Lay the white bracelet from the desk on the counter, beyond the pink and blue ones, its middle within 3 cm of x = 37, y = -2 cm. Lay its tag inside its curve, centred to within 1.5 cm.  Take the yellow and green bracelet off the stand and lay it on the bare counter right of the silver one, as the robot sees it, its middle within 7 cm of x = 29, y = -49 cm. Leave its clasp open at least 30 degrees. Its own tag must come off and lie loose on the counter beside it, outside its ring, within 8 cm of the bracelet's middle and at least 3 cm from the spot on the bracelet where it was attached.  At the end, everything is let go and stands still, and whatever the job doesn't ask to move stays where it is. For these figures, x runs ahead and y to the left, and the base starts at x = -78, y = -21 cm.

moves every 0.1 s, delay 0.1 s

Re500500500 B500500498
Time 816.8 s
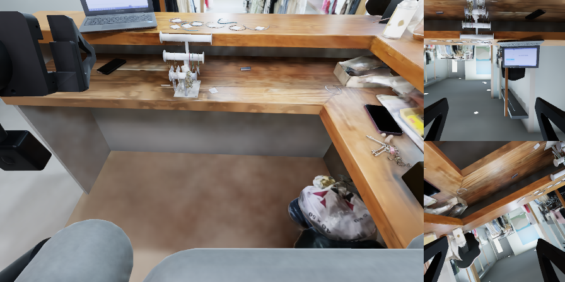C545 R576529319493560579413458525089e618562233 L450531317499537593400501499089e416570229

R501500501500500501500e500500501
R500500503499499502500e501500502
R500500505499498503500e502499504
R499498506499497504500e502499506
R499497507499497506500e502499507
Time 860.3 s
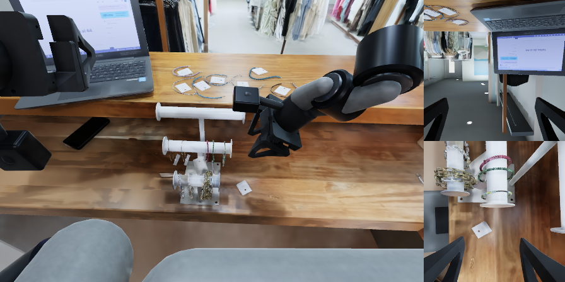C545 R518581327460590518508484598055e592496269 L450529316499537593400501499089e416567227

R479493502498503473500
R478497506499504473500
R476504503499502477500
R476507502499501480500
R484507502499502486500
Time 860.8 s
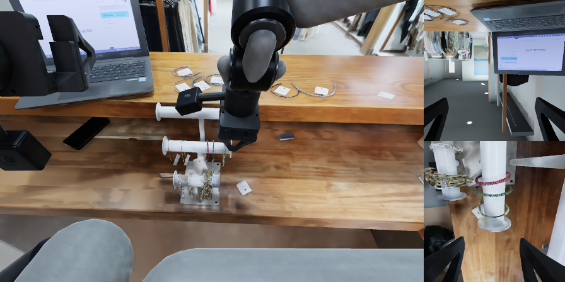C545 R509581329503599516507484598055e568489283 L450529316499537593400501499089e416567227

R486504501499501490500
R494502501499501495500
R497500501
hold
hold
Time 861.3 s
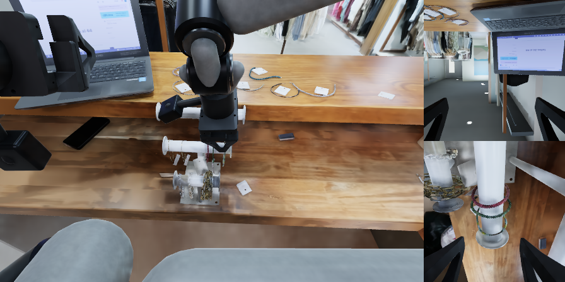C545 R505582330512598515506484598055e556491287 L450529316499537593400501499089e416567227

hold
R501506501
R502513502
R502518503
R501521503500501500500
R499519502
R499518501
R499516500
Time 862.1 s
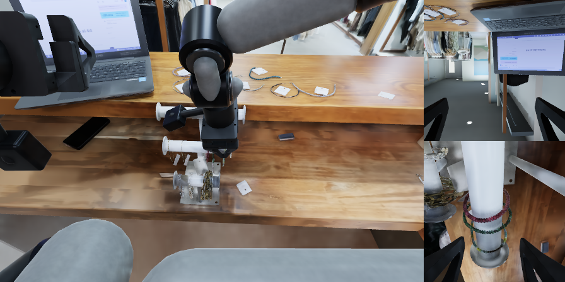C545 R506589331513598516507483598055e556494290 L450529316499537593400501499089e416567227

R499515501
R499510500
R500506500
R499503500
R499503500
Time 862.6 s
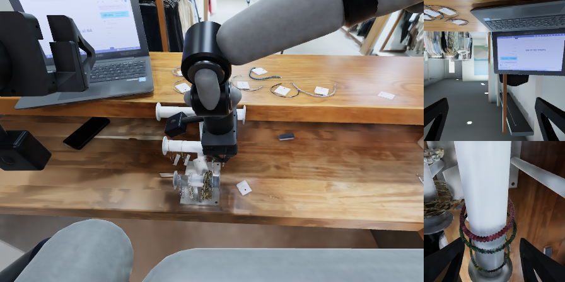C545 R506593332513598516507483598055e555497292 L450529316499537593400501499089e416567227

R500503500
R499503500
hold
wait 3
R500500500500500500495
R500500500500500500495
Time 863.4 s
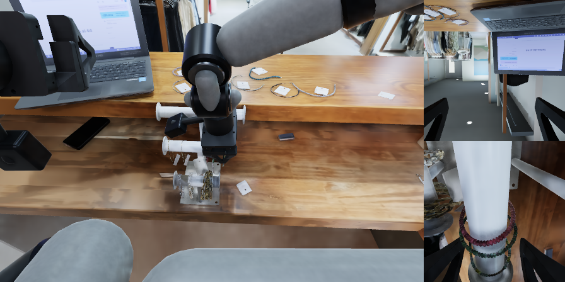C545 R506593332512598516507483598054e555497292 L450529316499537593400501499089e416567227

R500500500500500500492
R501500500500500500492
R500500500500500500492
R500500500500500500492
R500499500500500500492
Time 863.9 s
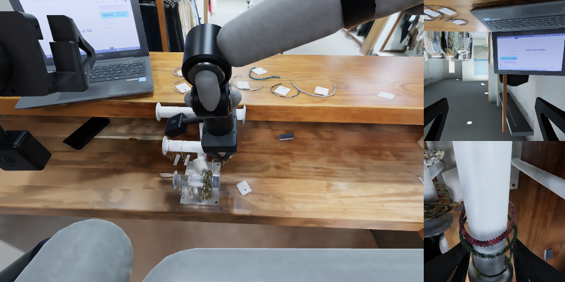C545 R506593332512598516507483598040e555497292 L450529316499537593400501499089e416567227

R500499500500500500492
R500500500500500500495
R500500500500500500495
R500499500500500500506
hold
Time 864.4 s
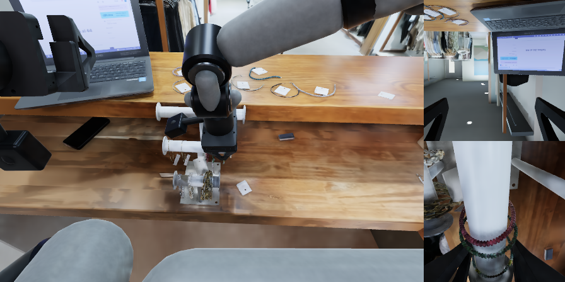C545 R506593332512598516507483598039e555496292 L450529316499537593400501499089e416567227

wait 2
R500493500
R500486499
R500482500
R502481501
R503483501
R502483502
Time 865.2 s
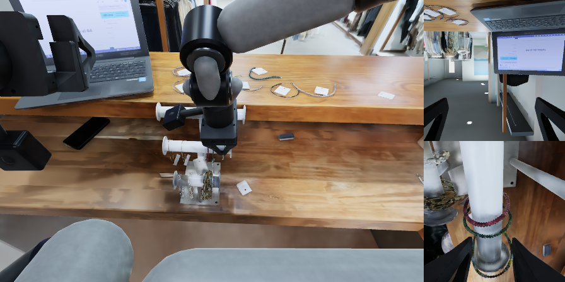C545 R506587331511598515508484598039e556493289 L450529316499537593400501499089e416567227

R502482503
R502482503
R502480504
R502479504
R502479505
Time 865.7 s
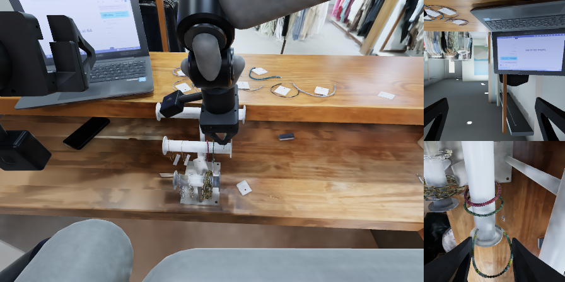C545 R506579332511598515508484598039e556490286 L450529316499537593400501499089e416567227

R502480505
R503487504
R503493503
R502497502
R502497501
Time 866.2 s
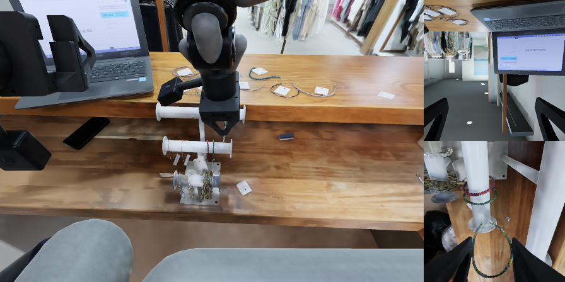C545 R506575333511598515507484598039e556487283 L450529316499537593400501499089e416567227

R502497501
R501498501
hold
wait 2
R506489499
R513479497
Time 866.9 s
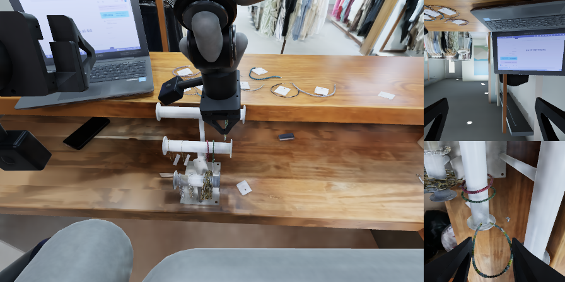C545 R507573333512598515508484598039e560486280 L450529316499537593400501499089e416567227

R526470497500503506500
R537468497499505512500
R548473502499509519500
R552480503499511523500
R557487503498513525500
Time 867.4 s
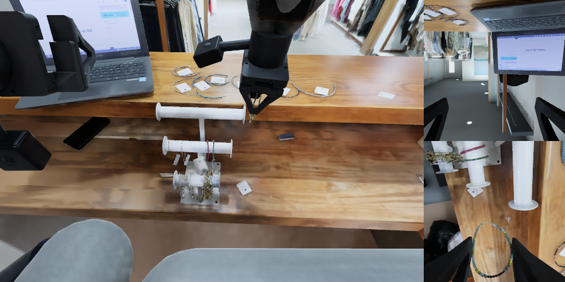C545 R525559333491598515521487597039e579484265 L450529316499537593400501499089e416567227

R556488505498513527500
R560491511500512525500
R563494515502511523500
R562499520503510520500
R563502525505511516500
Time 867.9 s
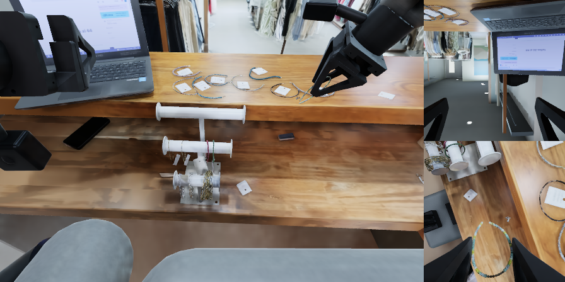C545 R554552339455587523542497591039e600492247 L450529316499537593400501499089e416567227

R560506526506509514500
R558507527506508513500
R560508528506509513500
R558506529507508513500
R557506528507508514500
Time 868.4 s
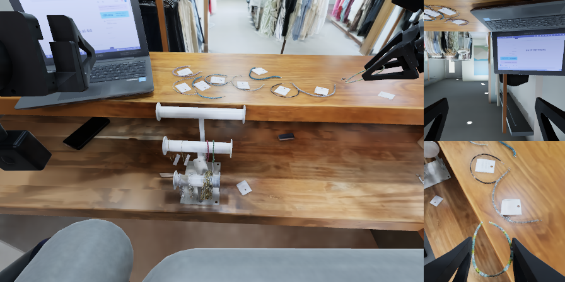C545 R584553354443571541555496583039e607499246 L450529316499537593400501499089e416567227

R557507528507509514500
R556508528506508513500
R555508529506508513500
R546514527506506512500
R538523523505505511500
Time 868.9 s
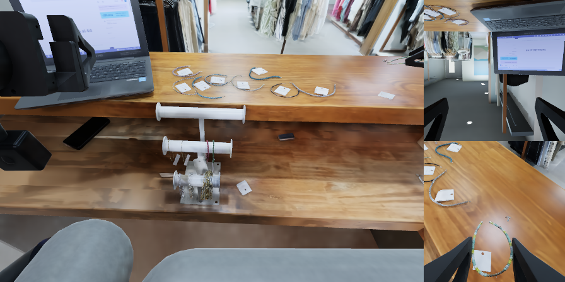C545 R614553368438551560568498573039e610506256 L450529316499537593400501499089e416567227

R519532513502503507500
R504536505500500503500
R495527502
R495521502
R499515502
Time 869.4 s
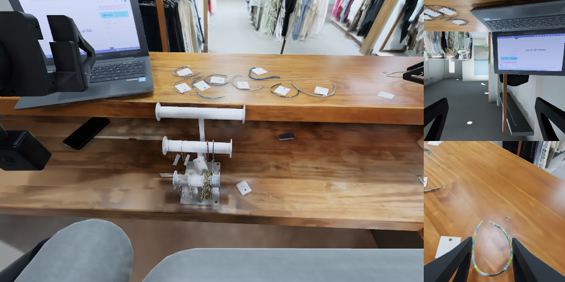C545 R619565371436546561569501572039e611514264 L450529316499537593400501499089e416567227

R499515502
R498516501
R498515501
R498511501
R498509501
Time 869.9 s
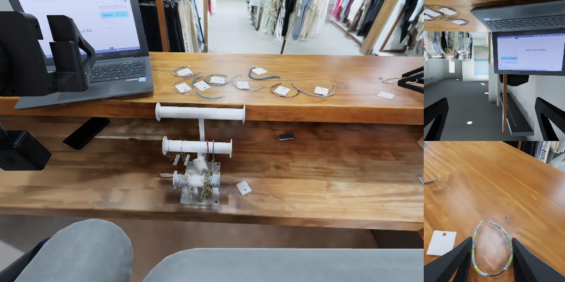C545 R619568372436545562569500572039e612515265 L450529316499537593400501499089e416567227

R498509500
R499508500
R499508500
R498508500
R498507500
R498505499
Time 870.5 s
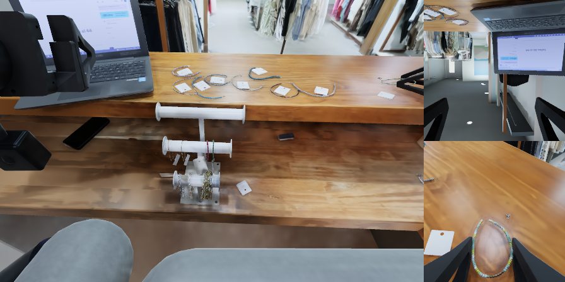C545 R619570372436545562569500572039e612516266 L450529316499537593400501499089e416567227

R499504499
R500502499
hold
hold
hold
R500500500500500500514
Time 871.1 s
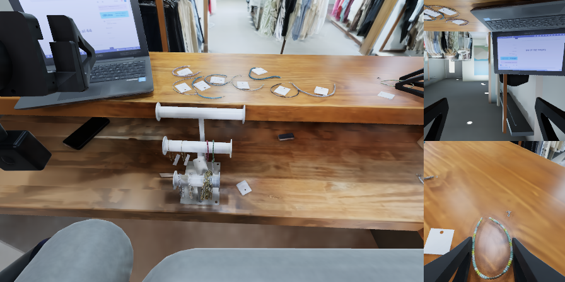C545 R619570372436545562569501572039e612516266 L450529316499537593400501499089e416567227

R500500500500500500513
R499498501500500500509
R500495502
R500495502
R500496501
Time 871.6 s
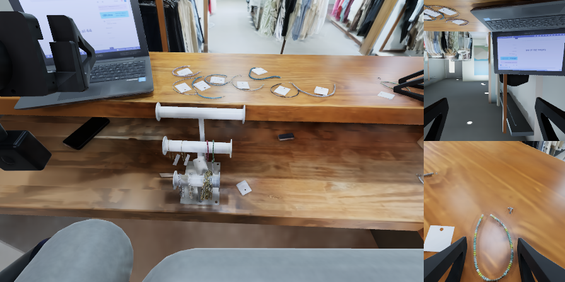C545 R619572371435546561569502572051e612516266 L450529316499537593400501499089e416567227

R500497501
R500497501
R500487501
R500477500
R510472483499504498500
R520475464496507496500
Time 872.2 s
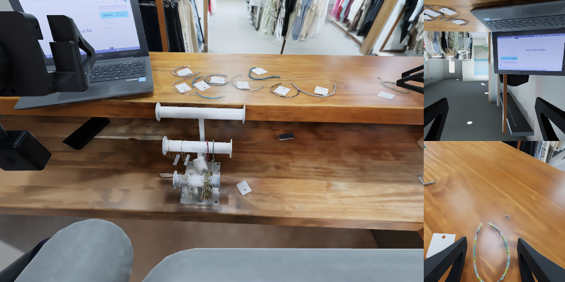C545 R618565371436546561570502572051e611513261 L450529316499537593400501499089e416567227

R533486448492511494500
R536491442492512492500
R535495439492512492500
R533496440492511493500
R533508444492511493500
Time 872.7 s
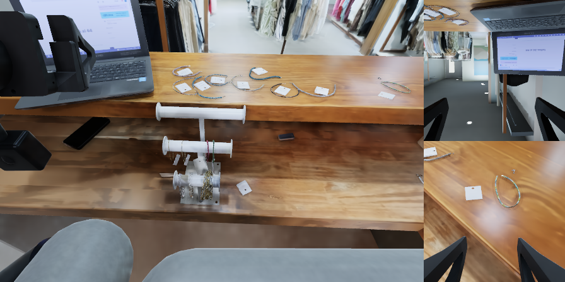C545 R633561343453562563582503557051e611505240 L450529316499537593400501499089e416567227

R532521447492511494500
R526541458493509496500
R522554468495507496500
R516563479496504497500
R513567483496503498500
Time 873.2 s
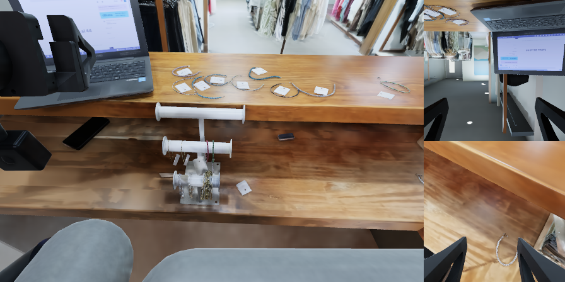C545 R644581325467571562589501546051e611506232 L450529316499537593400501499089e416567227

R512565487496503499500
R510564488497503499500
R506555491498502500500
R502549492
R501535496
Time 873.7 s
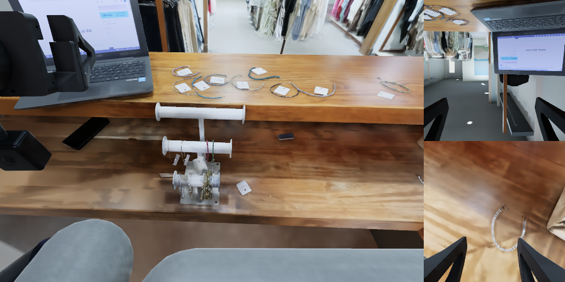C545 R649608321470574561590501543051e614512244 L450529316499537593400501499089e416567227

R501527496
R501513498
R501505498
hold
hold
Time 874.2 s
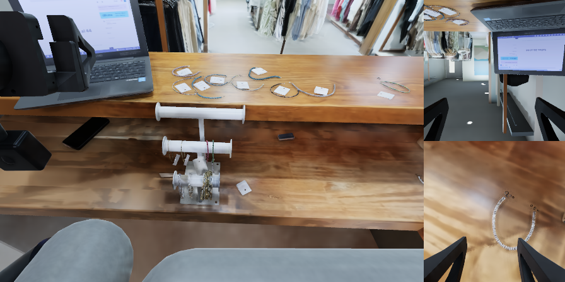C545 R649614320470574560590502543051e615517249 L450529316499537593400501499089e416567227

hold
R499505505500501499495
R496510511500500499495
R492515513499499500492
R492516514500500501492
R494514511500501500492
R495513508499500500492
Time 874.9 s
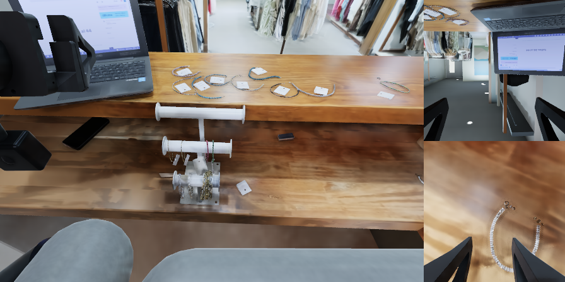C545 R646620326471574560590501543037e615520253 L450529316499537593400501499089e416567227

R498509505500500500492
R500508503500500500492
R501505500500500500492
R500502501500500500495
hold
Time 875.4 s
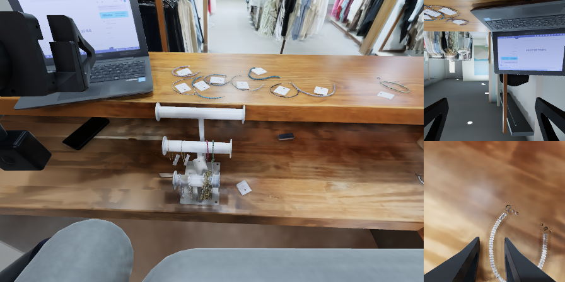C545 R645623327470574560590501543023e616522256 L450529316499537593400501499089e416567227

hold
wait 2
R500501500500501500495
R500501500500501500495
R500501500500500500490
R500501499500500500492
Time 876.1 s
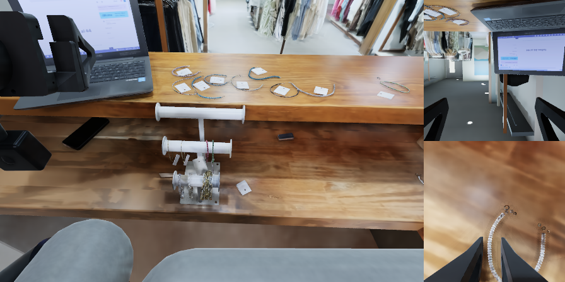C545 R645623328471574560590501543016e616522256 L450529316499537593400501499089e416567227

R500501499499500500493
R502500498500500500495
R500500499500500500495
hold
hold
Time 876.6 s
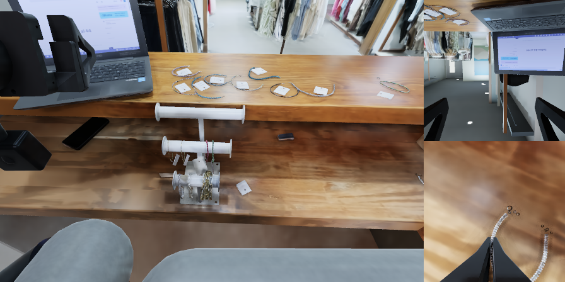C545 R645622328470574560590501543003e616522256 L450529316499537593400501499089e416567227

hold
hold
R500500499500500500505
R501500499
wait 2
R500493499e500492499 L500493500e500493500
R500486499e500485499 L500486500e500486500
R500480502e501480500 L500482500e501482500
R500475504e501476501 L500479500e502479500
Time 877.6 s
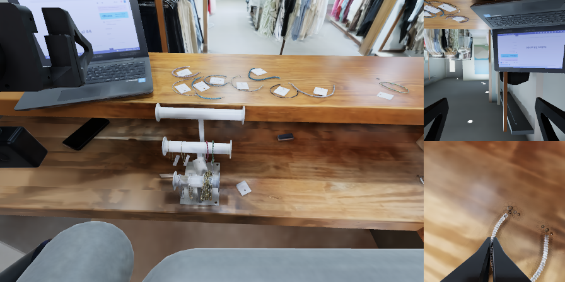C545 R645620327471574560590501543003e615520255 L450526316499537593400500499089e415564227

R501475503e502476501 L500479500e503480500
R500474504e502474502 L500477500e504479500
R500477499e502474501 L500476500e503477500
R501477501e503475501 L500478500e503479500
R500474504e503474501 L500478500e504479500
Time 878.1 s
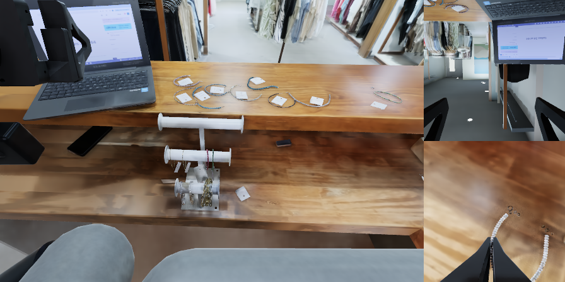C545 R649621330471573561590500543003e619521257 L454527317499537593400501499089e419566228

R501478496e502474500 L500477500e503478500
R502478495e501474499 L500477500e502477500
R500476502e502475500 L500479500e503479500
R500473504e502474501 L500478500e503478500
R501477496e501474500 L500477500e502477500
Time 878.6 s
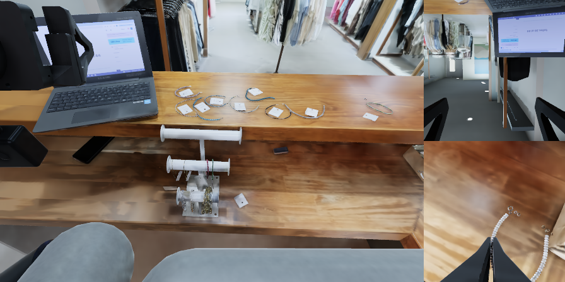C545 R645620327471574561591500542003e615520256 L450526317500537593400501500089e415565229

R500477500e502475501 L500479500e503479500
R499481505e502481502 L500484500e503485500
R500491499e502488500 L500490500e503491500
R499499497e502495500 L500497500e502497500
R500498498e501496500 Le502500500
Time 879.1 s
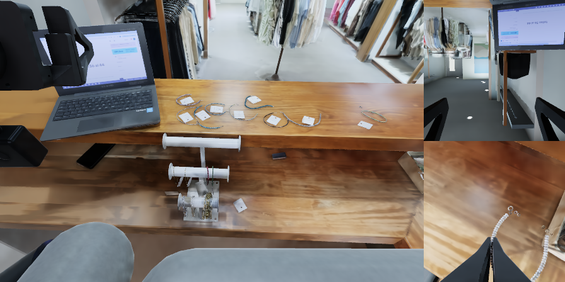C545 R647619330471574561590501543002e617519257 L452525317499537593400501499089e417563228

R501498498e501496500 Le502500500
R500498499
R500497502
R500497502
R500497501
R500497501
hold
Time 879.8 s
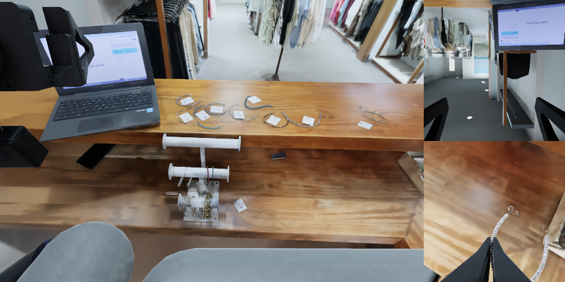C545 R647619329471574560590501543002e617518256 L452525317499537593400501499089e417564228

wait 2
R489488501
R479477502500498500500
R467462505500497500500
R463453505500497499500
R457446507501496499500
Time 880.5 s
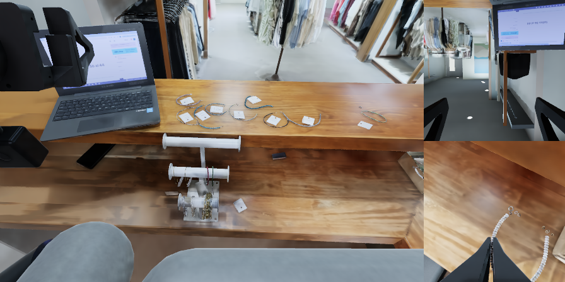C545 R634607330467575557588502547002e615510248 L452525317499537593400501499089e417564228

R457445507502497499500
R453452510502497500500
R449459513501496500500
R445471520500496499500
R442478527501496499500
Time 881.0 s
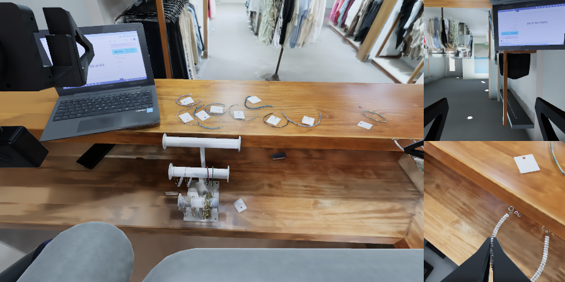C545 R609586336464575556585500553002e611502238 L452525317499537593400501499089e417564228

R438489532500495501500
R436497534499495501500
R438502534499496501500
R436507531498495501500
R436507531498495501500
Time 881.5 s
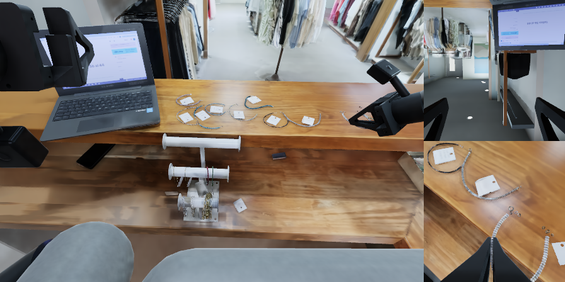C545 R580582354460574555580499559002e609502253 L452525317499537593400501499089e417564228

R436506532498496501500
R438507532498496501500
R440507532497496500500
R438507531497496500500
R436506531498496501500
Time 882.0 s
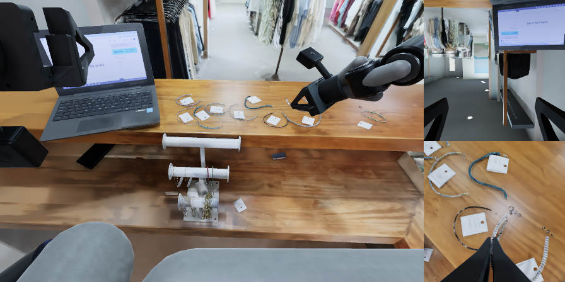C545 R549582372456574551576499565002e600505277 L452525317499537593400501499089e417564228

R437507530498496501500
R438508530498496500500
R437507531498496500500
R435507530498496501500
R435507529498495501500
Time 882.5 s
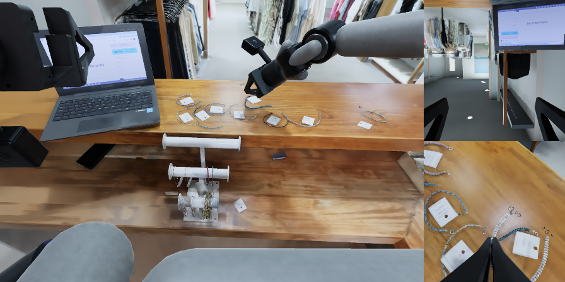C545 R520583390453574549572499569002e582513297 L452525317499537593400501499089e417564228

R436508528498494500500
R444512522498495500500
R452515515498496501500
R473522505497498500500
R489524499
